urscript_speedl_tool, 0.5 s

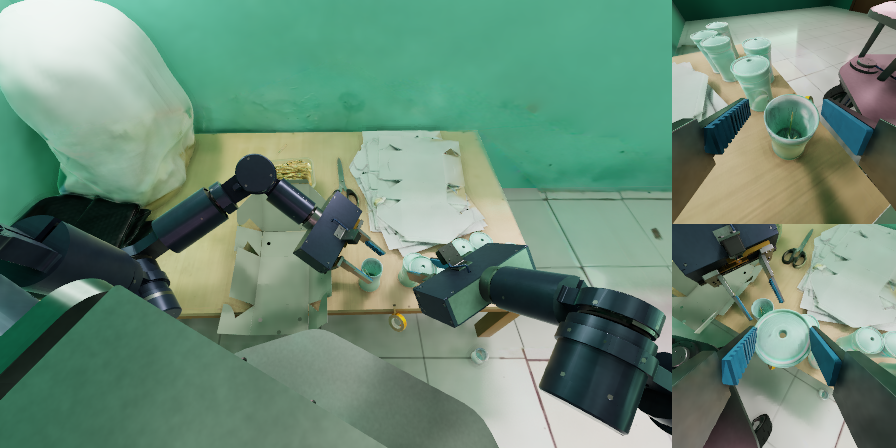R 164 527 269, -33 77 54, 86 0 52, 46. L 82 619 328, 77 51 -37, -44 1 -90, 68. Base. Head 28 55. Camera 700, 0 82 57, 100 0 0

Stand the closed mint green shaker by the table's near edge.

speedl(in_tool([0.000, 0.000, 0.000, 0.00, 0.00, 0.00]), a=5) # right
rq_move(247) # right
speedl(in_tool([-0.072, 0.005, 0.039, 0.00, 0.00, -0.01]), a=5) # left
rq_move(66) # left
set_base([0.000, 0.000, 0.000])
set_head([0.00, 0.00])
